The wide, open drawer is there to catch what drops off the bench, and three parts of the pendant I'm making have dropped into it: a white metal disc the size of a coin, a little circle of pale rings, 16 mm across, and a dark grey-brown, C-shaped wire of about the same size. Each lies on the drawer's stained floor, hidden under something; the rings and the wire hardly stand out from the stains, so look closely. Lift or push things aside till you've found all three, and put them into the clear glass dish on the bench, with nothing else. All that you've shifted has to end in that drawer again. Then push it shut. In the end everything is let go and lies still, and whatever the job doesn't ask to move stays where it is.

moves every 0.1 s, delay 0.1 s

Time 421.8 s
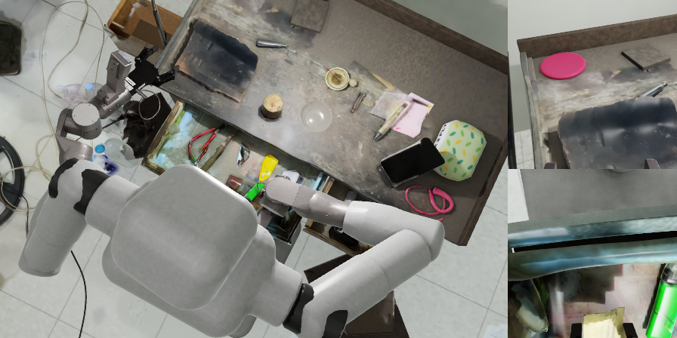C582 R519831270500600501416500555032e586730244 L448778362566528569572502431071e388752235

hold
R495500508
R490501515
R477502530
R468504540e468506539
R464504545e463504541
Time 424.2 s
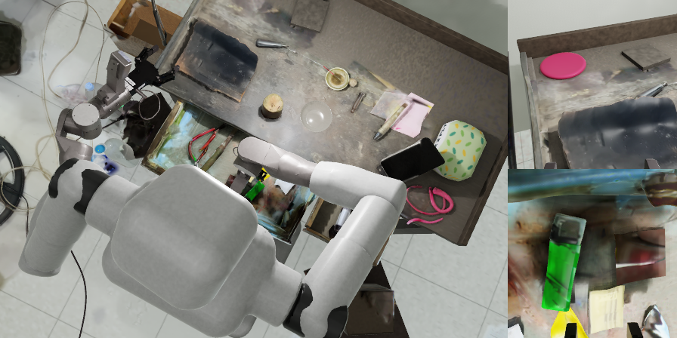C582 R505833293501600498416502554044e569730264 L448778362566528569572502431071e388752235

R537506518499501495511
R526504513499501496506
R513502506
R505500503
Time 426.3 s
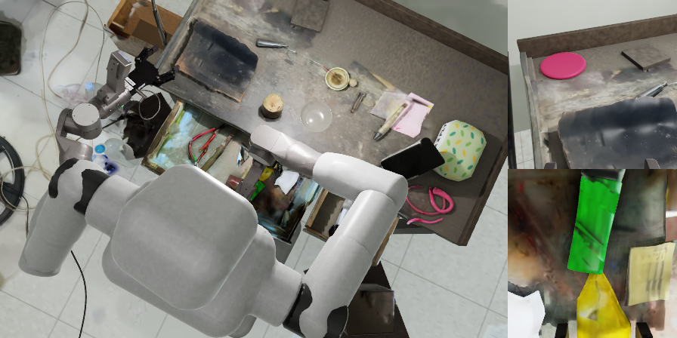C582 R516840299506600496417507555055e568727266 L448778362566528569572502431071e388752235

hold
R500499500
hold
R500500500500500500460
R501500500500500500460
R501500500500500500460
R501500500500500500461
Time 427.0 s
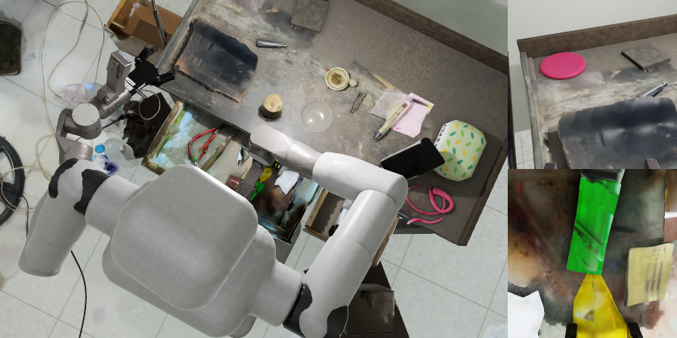C582 R516840299506600496417507555040e568727266 L448778362566528569572502431071e388752235

R501500500500500500461
R501500500500500500461
R500485500
R500470500
R499477503
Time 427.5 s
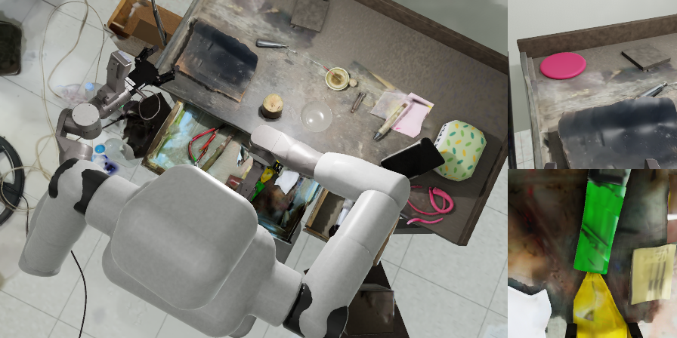C582 R516835298506600495416508554040e569726266 L448778362566528569572502431071e388752235

R500491504
hold
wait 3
R500499492
R501500484501500501490
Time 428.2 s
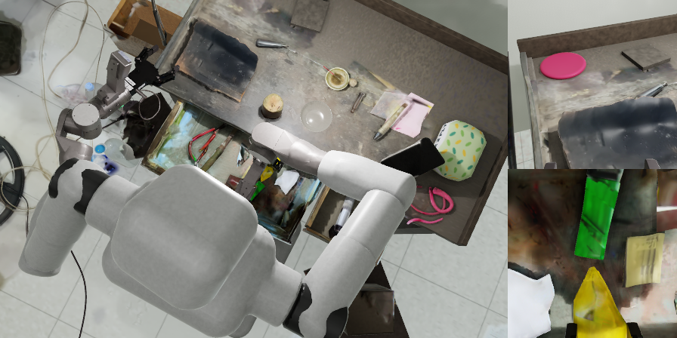C582 R516833298506600496417507555040e572723265 L448778362566528569572502431071e388752235

R503501465502500502490
R505500450502500503490
R504501444501499504490
R504502448501500504490
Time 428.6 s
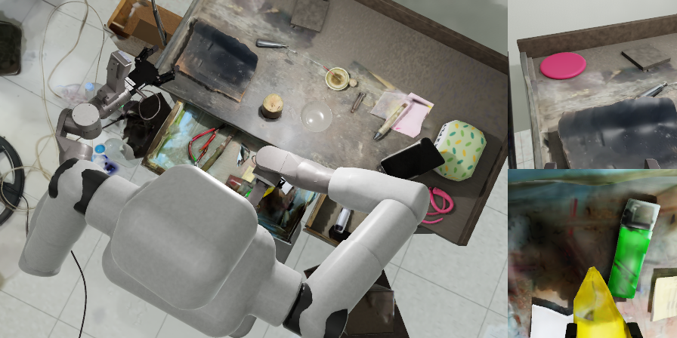C582 R517833282502600500416502555040e578723259 L448778362566528569572502431071e388752235

R502511464
R500520479
R500519491
R500515495e498513493
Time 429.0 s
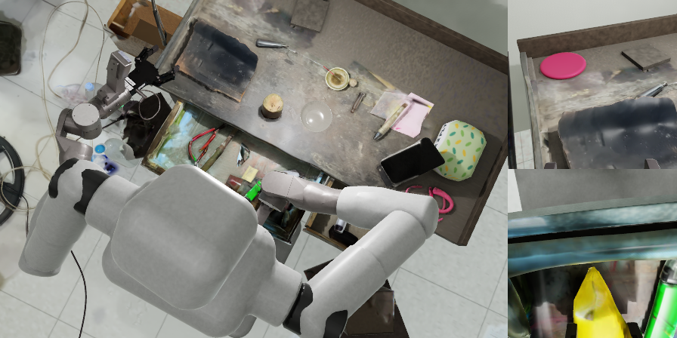C582 R518838272500600500417500555040e582725253 L448778362566528569572502431071e388752235

R499509498500500500514e500510493
R499505498499500501510
R499502499500500501508
hold
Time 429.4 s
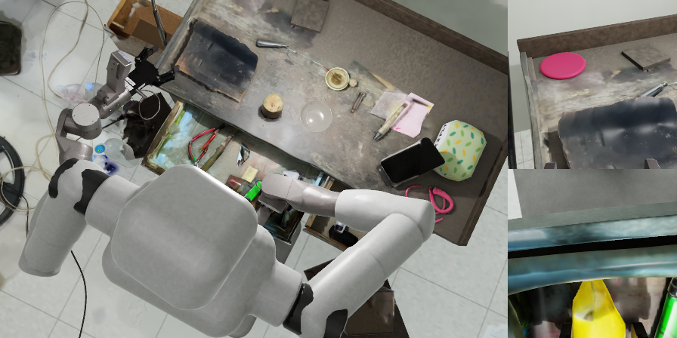C582 R518840272500600500416500555048e582728252 L448778362566528569572502431071e388752235

hold
R499501498
hold
hold
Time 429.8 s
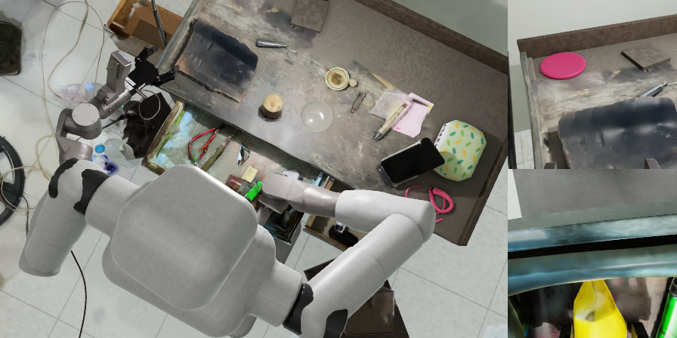C582 R518840272500600500416500555048e582728252 L448778362566528569572502431071e388752235

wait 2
R500491500
R500481500
R505476509
R510476516
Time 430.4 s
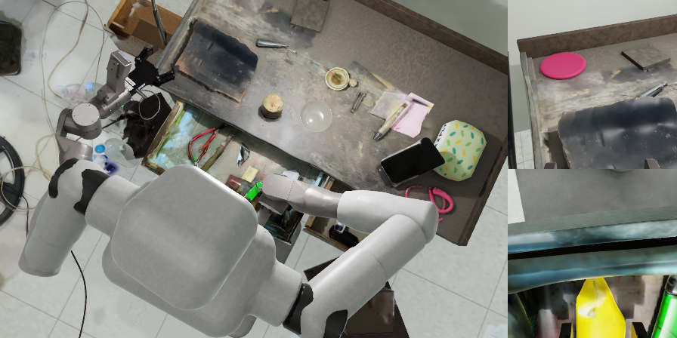C582 R518835272499600500416500555048e584725251 L448778362566528569572502431071e388752235

R521487532501502499512
R529497543501503499511
R528501540501503499511
R520500529501503499505
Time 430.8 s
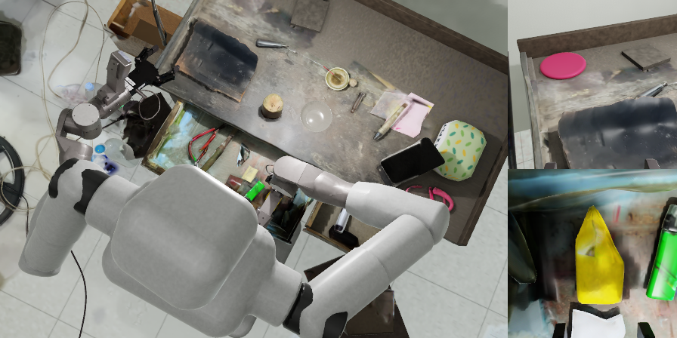C582 R527832284500600500418500557060e585721251 L448778362566528569572502431071e388752235

R510500515e501502497
R503499506e501503497
hold
hold
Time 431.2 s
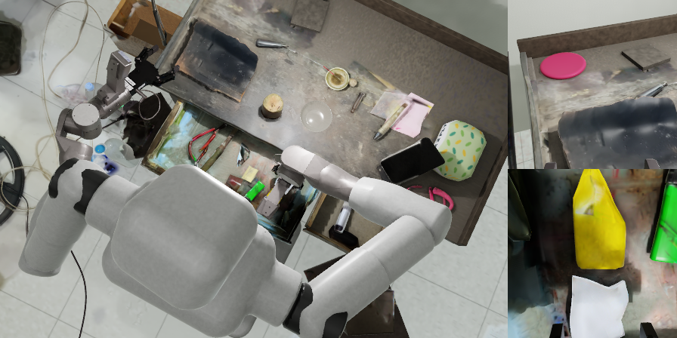C582 R529832288500600500419500558062e586721251 L448778362566528569572502431071e388752235

hold
R500509500
R500518500
R500520498
R500517498
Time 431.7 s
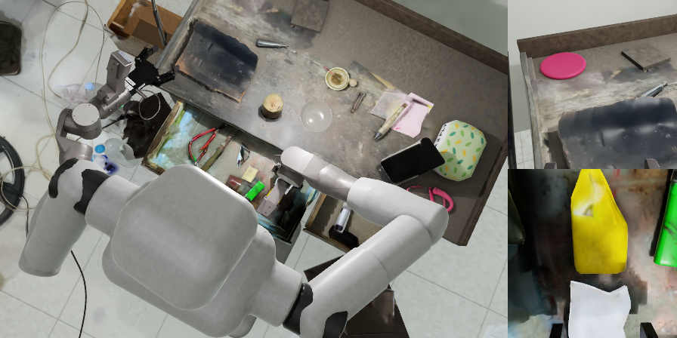C582 R529837288500600501419500558062e585723251 L448778362566528569572502431071e388752235

R499509499500499500460
R499503500500499500460
R499501500500500500460
R500501500500500500460
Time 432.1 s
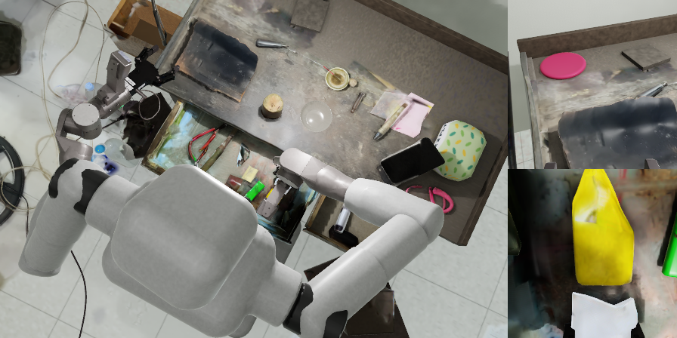C582 R529839288500600501418500558043e584725252 L448778362566528569572502431071e388752235

R500500500500500500460
R500500500500500500460
R501493502
R502485503
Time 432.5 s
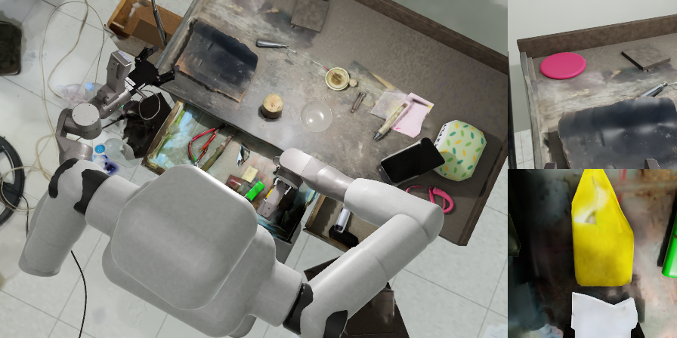C582 R529839287500600500418500558043e584724252 L448778362566528569572502431071e388752235

R503480505
R503480506
R502487504
R501495503
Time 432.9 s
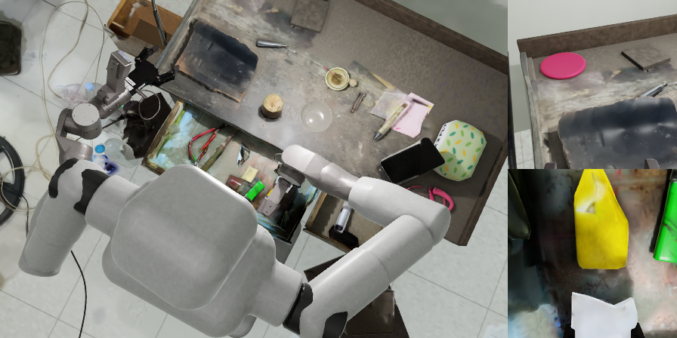C582 R530833289500600500418500558043e585721251 L448778362566528569572502431071e388752235

hold
hold
R493499505
R486499509
R473501517
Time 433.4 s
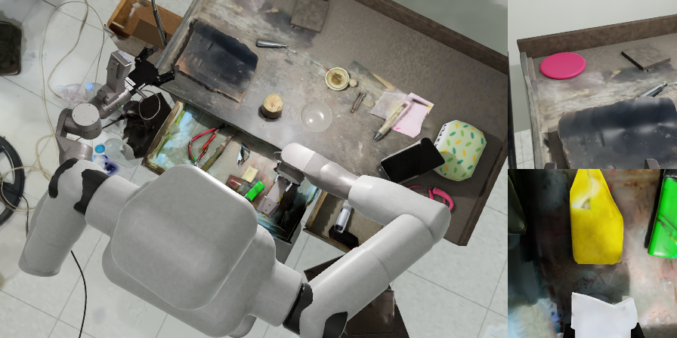C582 R528832290500600500418500558042e583722254 L448778362566528569572502431071e388752235

R464503521
R471510517
R483518509
R494518503
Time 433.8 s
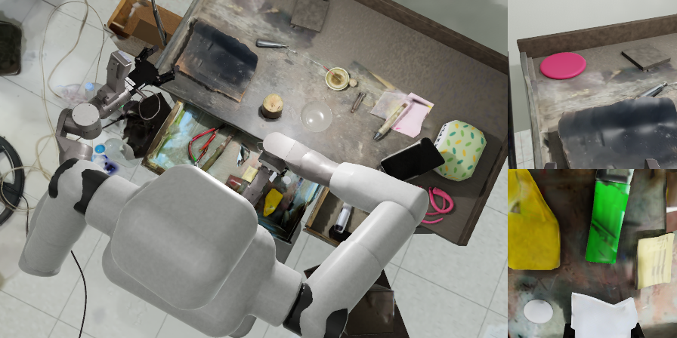C582 R517836297500600501419500558042e576726260 L448778362566528569572502431071e388752235

R497514499
R499508499499500500520
R499504499499500500520
R500502500500500500517
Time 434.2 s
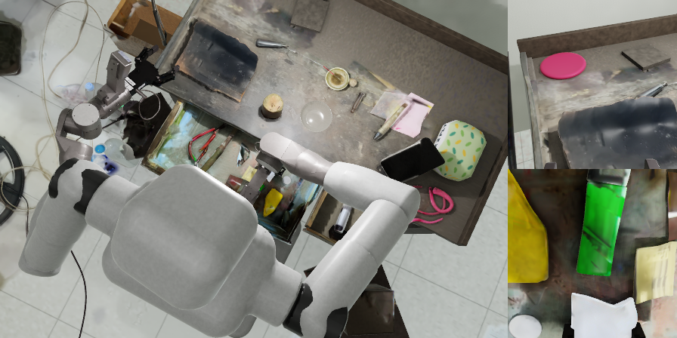C582 R517839297500600500419500558057e574728261 L448778362566528569572502431071e388752235

R500501499500500500505
hold
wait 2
R500493499
R500485499
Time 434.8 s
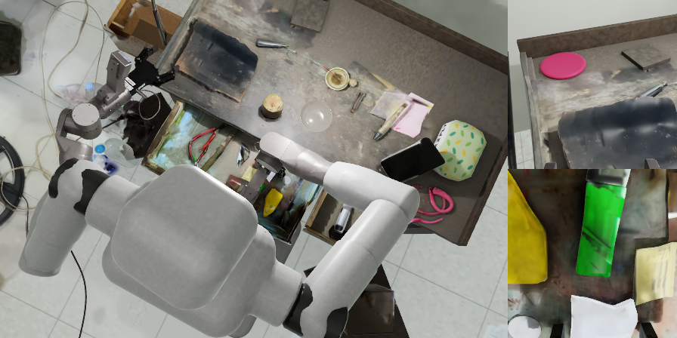C582 R517839296500600500418501558061e575728260 L448778362566528569572502431071e388752235

R505478499
R509476497
R522489488501500500482
R532502481501500500482
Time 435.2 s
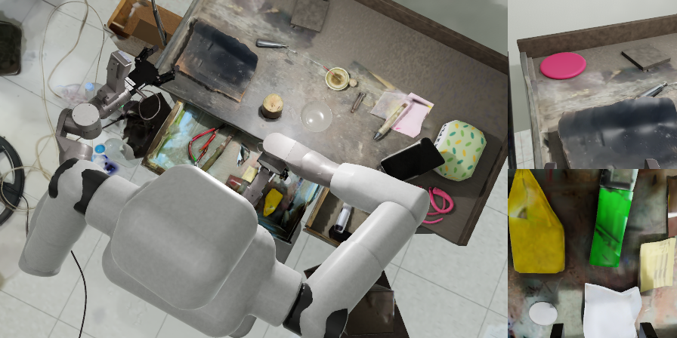C582 R520832294500600501418499558056e579724257 L448778362566528569572502431071e388752235

R530507480500500500482
R521504486500500500492
R510501494
R504500498
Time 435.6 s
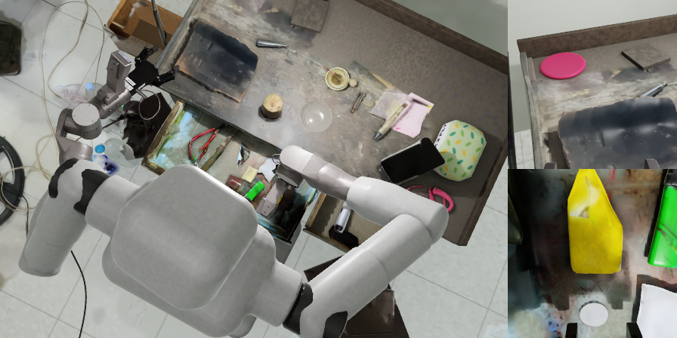C582 R529834288500600500418500558039e585722252 L448778362566528569572502431071e388752235

hold
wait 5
R500503500
R500506500
R500507499
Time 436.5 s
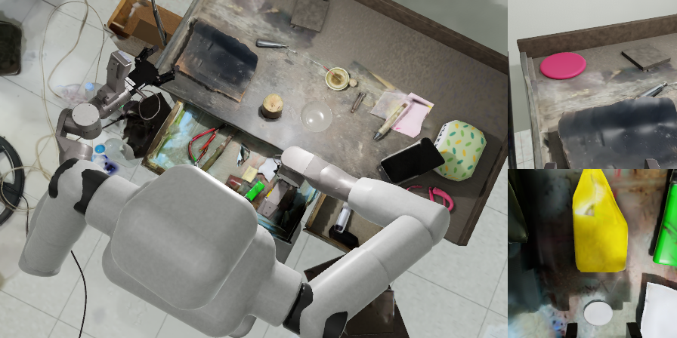C582 R530835288500600501418500558039e585722251 L448778362566528569572502431071e388752235

R499508498
R499508498
R499508498
R499508499
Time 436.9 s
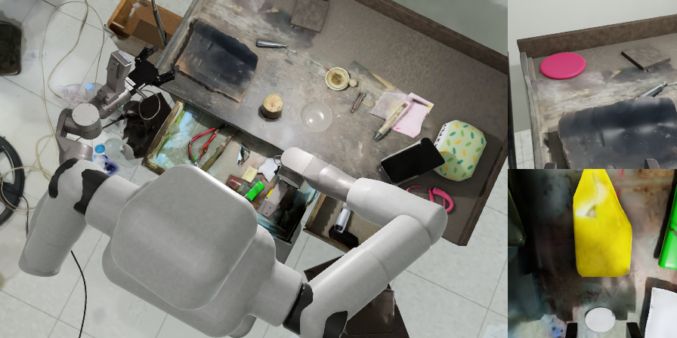C582 R530838288500600501418500558039e584724251 L448778362566528569572502431071e388752235

R499508499
R499507498
R499506498
R499504499
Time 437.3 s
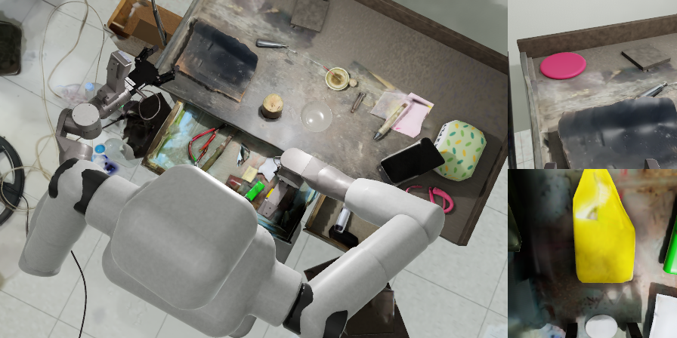C582 R530840288500600501418500558039e584725252 L448778362566528569572502431071e388752235

R499504499
R499504499
R499504498
R499503499
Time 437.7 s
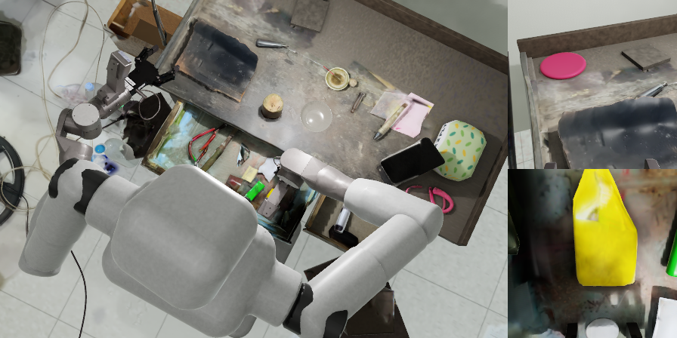C582 R530841288500600501418500558039e583725252 L448778362566528569572502431071e388752235

R500500500
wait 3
R500501500
R500502500
R500502500500500500478
R500502500500500500478
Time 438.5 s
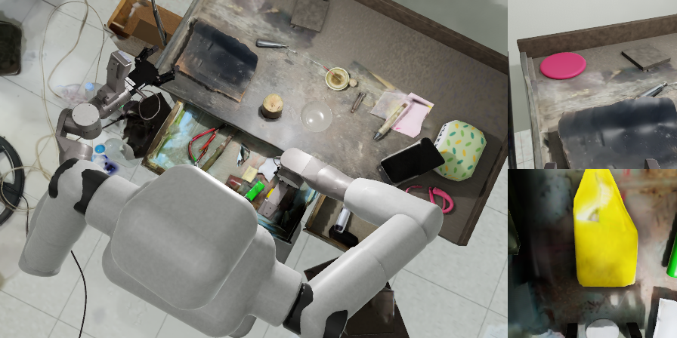C582 R530841288500600500418500558032e583725252 L448778362566528569572502431071e388752235

R499501500500500500485
R499501499500500500492
R499501499500500500492
R499501499500500500492
R499486499
R499471499
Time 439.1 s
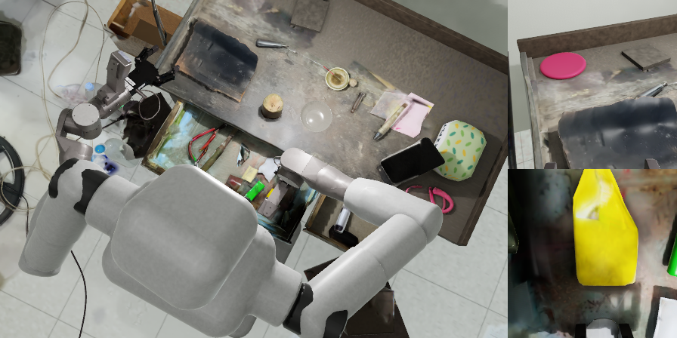C582 R530840287500600500418500558026e584725252 L448778362566528569572502431071e388752235

R500476503
R501491504
R501498501
hold
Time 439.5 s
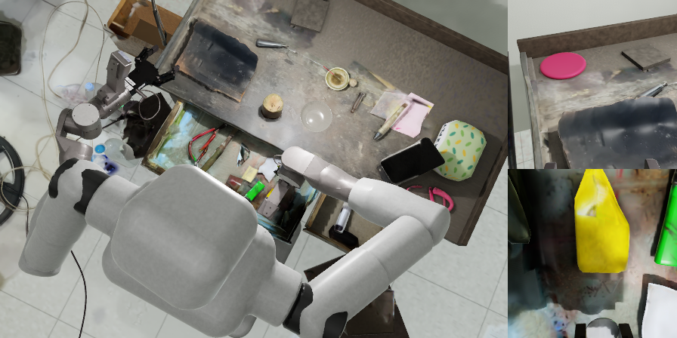C582 R530834288500600501418500558026e586721251 L448778362566528569572502431071e388752235

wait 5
R500488502
R500477502
R500454509
R501438513
R511445535
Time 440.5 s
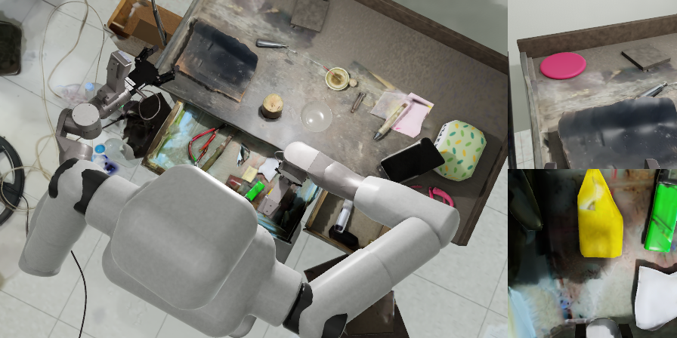C582 R530818289500600499419501558026e588715251 L448778362566528569572502431071e388752235

R521459550
R531478561
R533491566
R534497566
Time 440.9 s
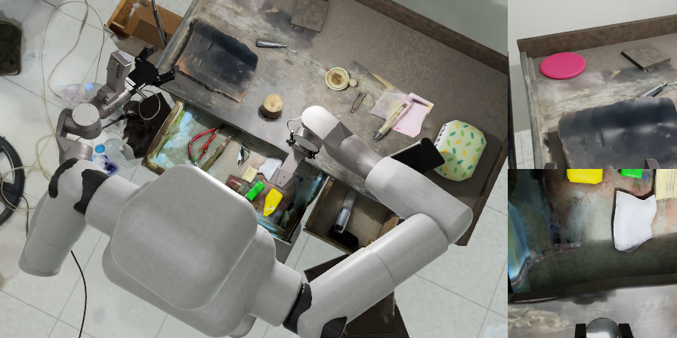C582 R540807311500600500418500557026e587707255 L448778362566528569572502431071e388752235

R532497566
R524498550
R516499534
R507502515e489498511
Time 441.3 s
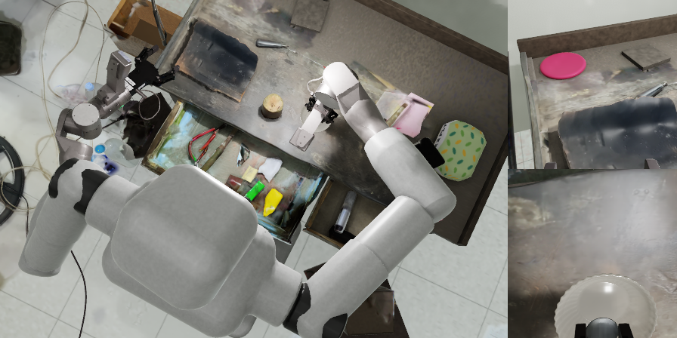C582 R551806331500600501418500557026e580707262 L448778362566528569572502431071e388752235

R501501505e494497506
hold
hold
hold
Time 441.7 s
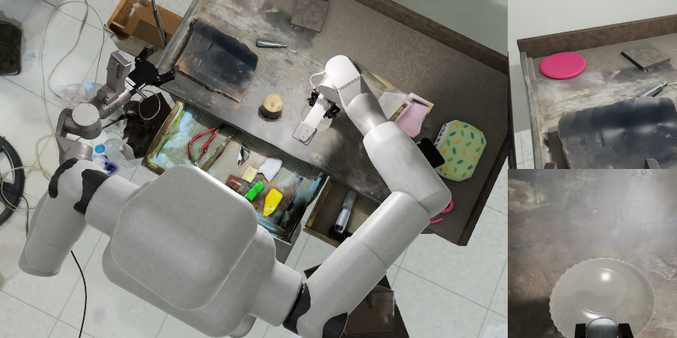C582 R551806332500600501418500558026e578708265 L448778362566528569572502431071e388752235

hold
R500510501
R500520503
R500523500
R499519498
R499511499499500500514
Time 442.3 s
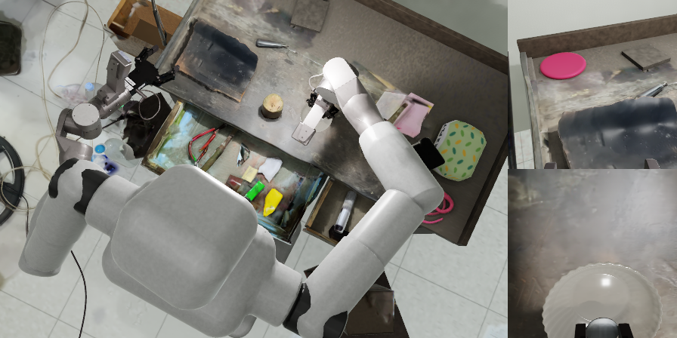C582 R551813333500600501418500558026e576710266 L448778362566528569572502431071e388752235

R499506499499500500508
R499503499499500500505
R500502498
hold
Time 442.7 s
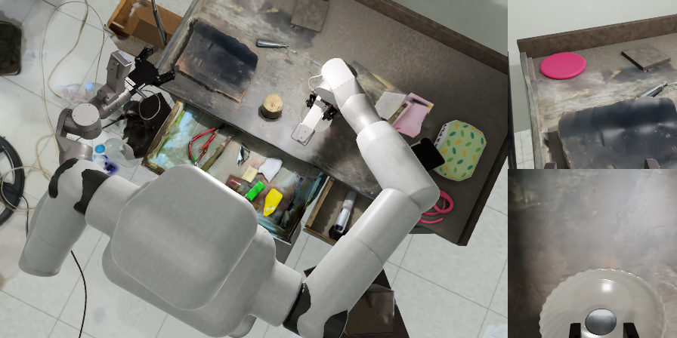C582 R551814333500600500418500558034e576711266 L448778362566528569572502431071e388752235

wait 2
R500491499
R500480499
R491474494501499500500
R483475487502497500500
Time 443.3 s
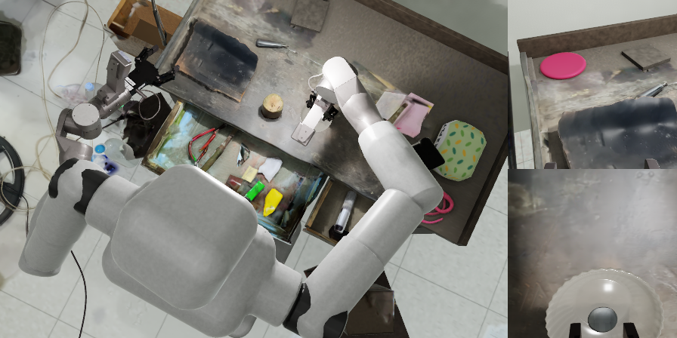C582 R550809331501600499418501558034e577709265 L448778362566528569572502431071e388752235

R467488472501494501504
R457498462500493501500
R450505455500492500506
R450506453500492500505
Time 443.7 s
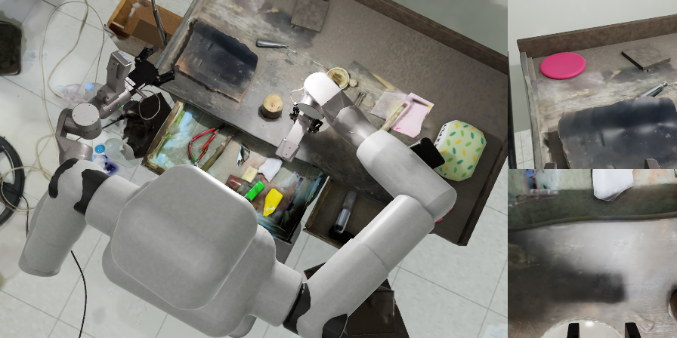C582 R534807318501600501414500551038e580706263 L448778362566528569572502431071e388752235

R448510454499491501507e494501506
R448513457499491501505e487504512
R450526474500488500500
R451540488500486500500
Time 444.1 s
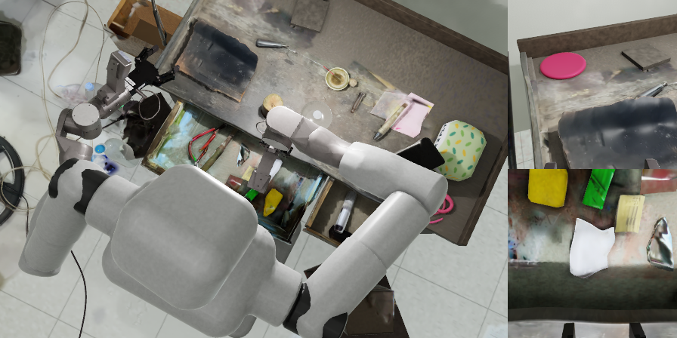C582 R514813303500600501408500539045e574710267 L448778362566528569572502431071e388752235

R457550502499487500500
R462553510499488500500
R474541511499492500500
R481528506499495500500e477529501
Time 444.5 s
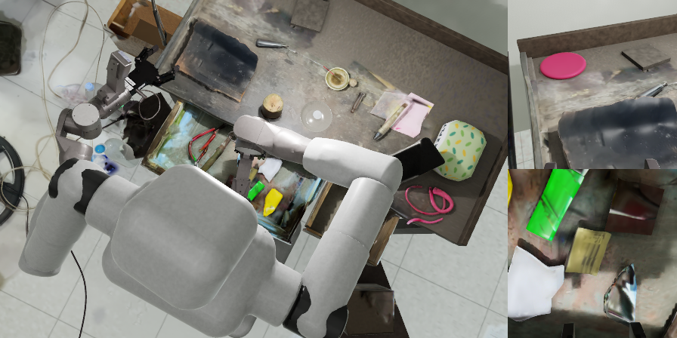C582 R499832306500600500403500523045e561720273 L448778362566528569572502431071e388752235

R491513504e491519497
R494505498
hold
hold
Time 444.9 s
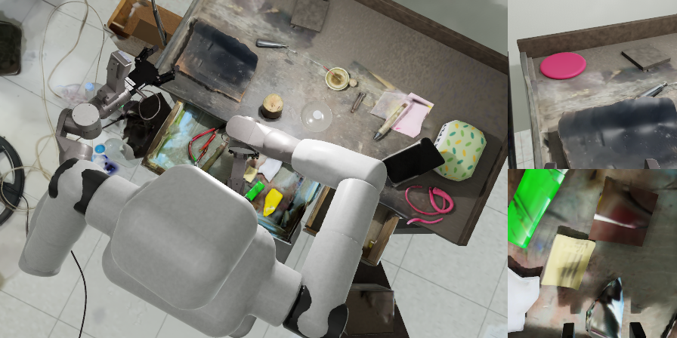C582 R497835307500600500402500521045e557726273 L448778362566528569572502431071e388752235

hold
R499502501
R499505501500501500500
R498506501
R499507500e500513494
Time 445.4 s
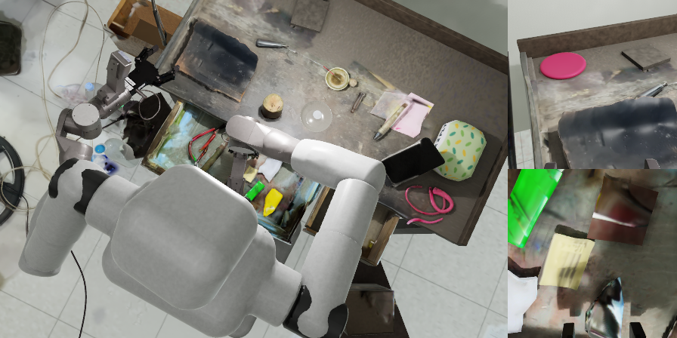C582 R497836307500600500403500522045e556728273 L448778362566528569572502431071e388752235

R500508500e501514492
R499508497
R499507499
R500507500
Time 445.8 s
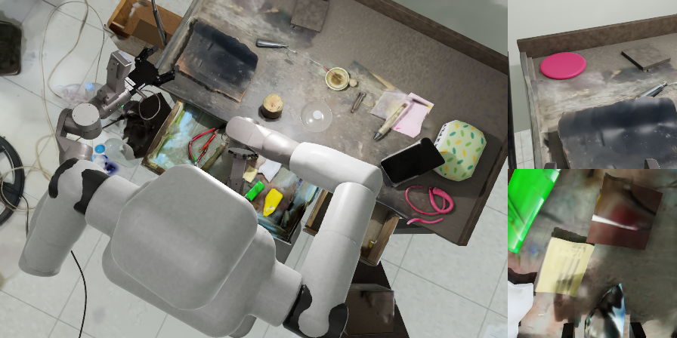C582 R497839307500600500403500522045e556731271 L448778362566528569572502431071e388752235

R500506500
R499504499e501509494
R499503499e502510494
R498503498
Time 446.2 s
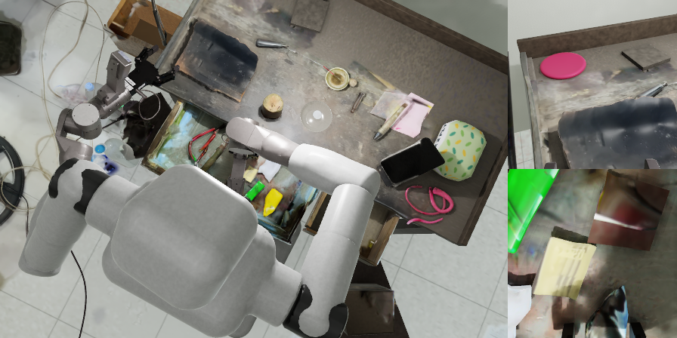C582 R497841307500600500402500522045e555733271 L448778362566528569572502431071e388752235

R500503500
R500500500
hold
hold
